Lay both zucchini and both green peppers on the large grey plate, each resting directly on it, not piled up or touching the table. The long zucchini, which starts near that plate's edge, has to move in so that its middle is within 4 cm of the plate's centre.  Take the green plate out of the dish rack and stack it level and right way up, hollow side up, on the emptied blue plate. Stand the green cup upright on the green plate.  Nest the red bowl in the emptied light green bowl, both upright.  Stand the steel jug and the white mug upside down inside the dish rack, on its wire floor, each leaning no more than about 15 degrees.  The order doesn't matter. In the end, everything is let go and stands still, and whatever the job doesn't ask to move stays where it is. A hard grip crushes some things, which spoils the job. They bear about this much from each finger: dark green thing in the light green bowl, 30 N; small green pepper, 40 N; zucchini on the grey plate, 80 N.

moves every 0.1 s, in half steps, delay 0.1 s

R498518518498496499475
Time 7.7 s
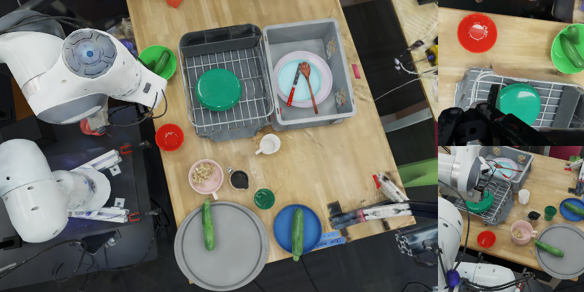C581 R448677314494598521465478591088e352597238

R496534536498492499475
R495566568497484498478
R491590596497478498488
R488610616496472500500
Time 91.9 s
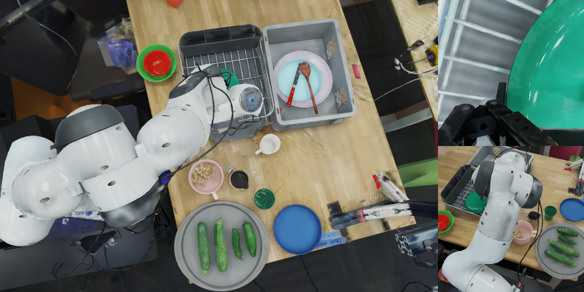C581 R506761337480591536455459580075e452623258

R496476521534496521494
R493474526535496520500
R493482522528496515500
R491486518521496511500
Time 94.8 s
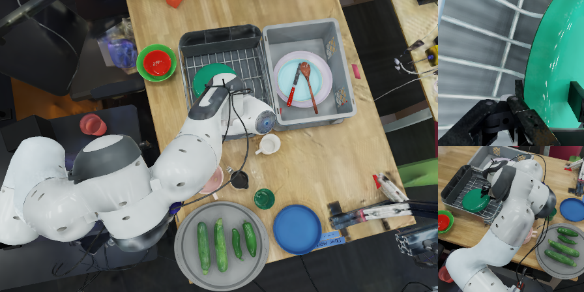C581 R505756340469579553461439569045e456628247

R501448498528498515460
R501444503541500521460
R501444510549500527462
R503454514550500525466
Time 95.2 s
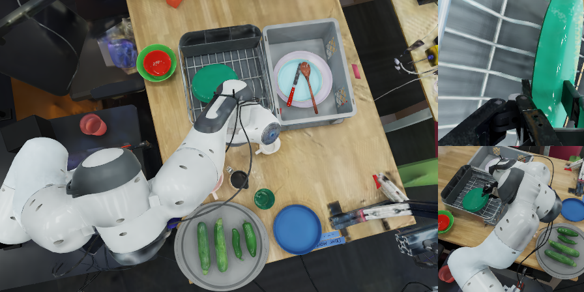C581 R504749339463570561466428561032e456629241

R508464517545502522470
R512474519534502514472
R513480520521502508474
R505462529516500505536
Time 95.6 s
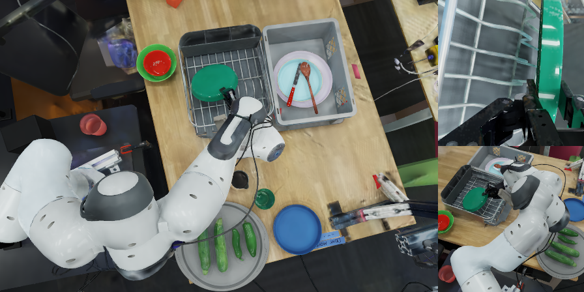C581 R503746339457553573475415547023e458636233

R499442539516500505536
R491420548519500507500
R484404551520500510492
R472396563523500512483
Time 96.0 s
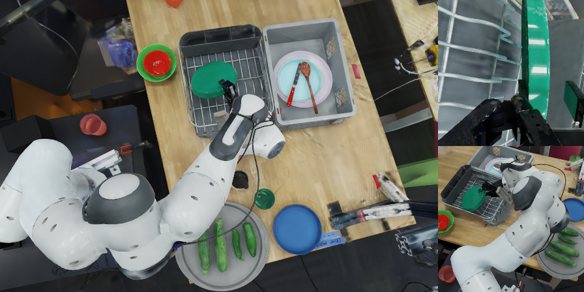C581 R502739346455547576476412541049e458637232

R461392572525502513474
R456408569520502513484
R458424563515500510494
R474450538510502506477
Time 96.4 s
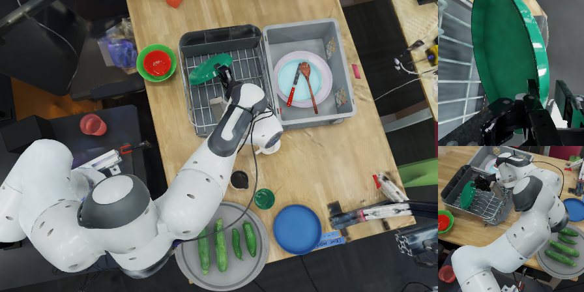C581 R496726357452537580481407532023e458635232

R489468517505504503477
R501480506502504504479
R506484502502506501489
R506488499502504501491
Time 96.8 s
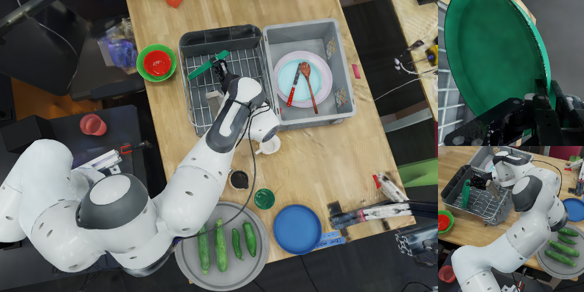C581 R493724359451535580482406530008e457635233

R506488499502504501491
R505492496500504500492
R504496498
hold
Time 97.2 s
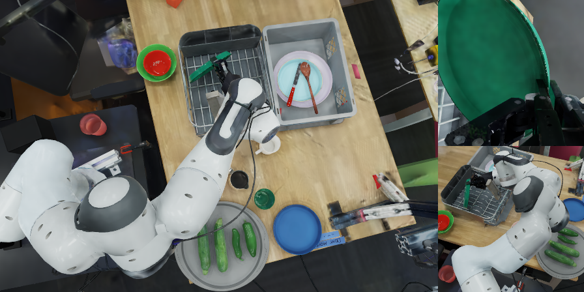C581 R494722359453534581483406529006e457635232

hold
hold
R501474503
R501448503
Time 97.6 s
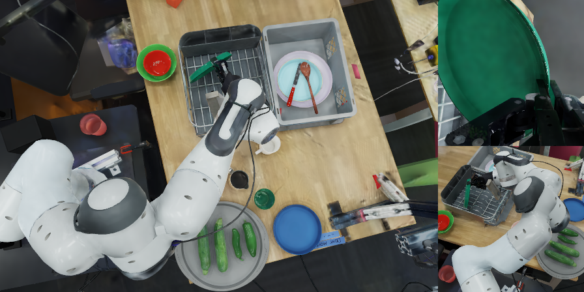C581 R494722359453534582483406529006e457634231

R499432502
R498424496
R493444493
R491464492e481460512
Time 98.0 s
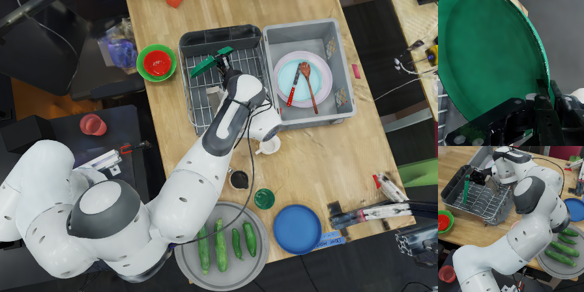C581 R496713360455534583483406529006e455632230

R489482491e485470512
R489488491
R491490492
R492492490
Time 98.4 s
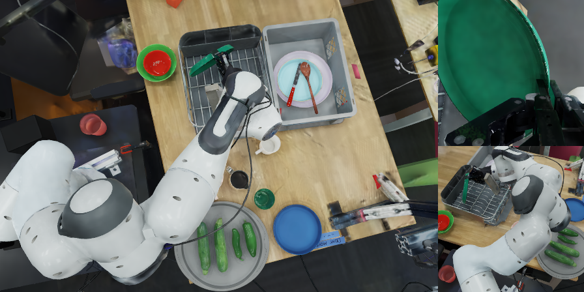C581 R495712360455534582483406530006e454629231

R495494490
R497496493
hold
hold
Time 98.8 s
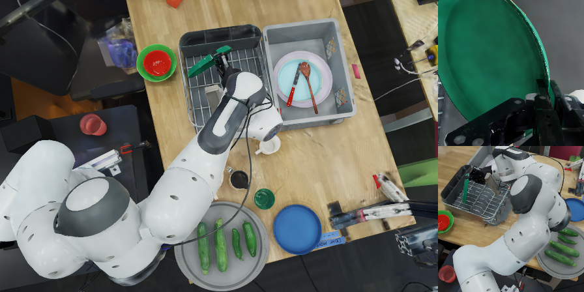C581 R494711359453534581484406530006e453627231

hold
R500504504
R501504506
R502502504
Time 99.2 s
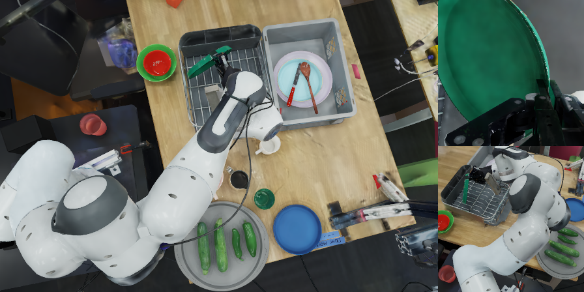C581 R494711359453535581483406530006e453627232

R503500502
R506500502
R506498502
R506498502
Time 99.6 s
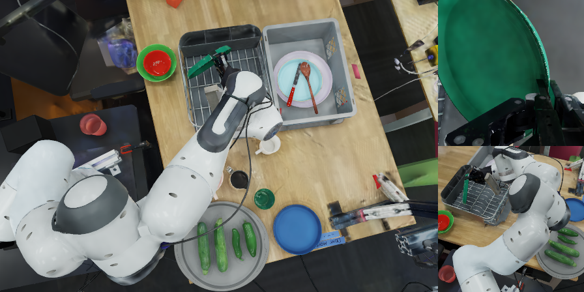C581 R494711359453535581483406530006e453627232

R503498502
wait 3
R513486482494502498493
R524472463487502494493
R545452425473504487493
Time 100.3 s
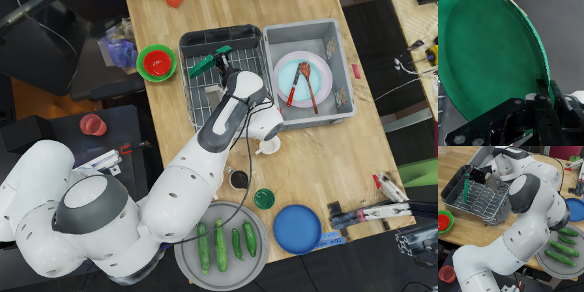C581 R496710358454535581482406530006e451625232

R558438385459504483493
R571438351445506479493
R576446332435508475493
R578464322429508474493
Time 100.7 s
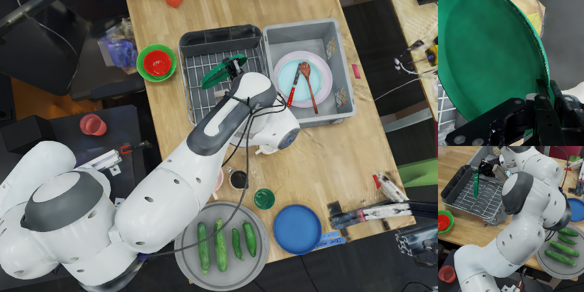C581 R508700342461553576474415546006e443615233

R578478317427510473493
R581492317427510473493e433438550
R581500317429512474493e449454543
R584508319429512474493
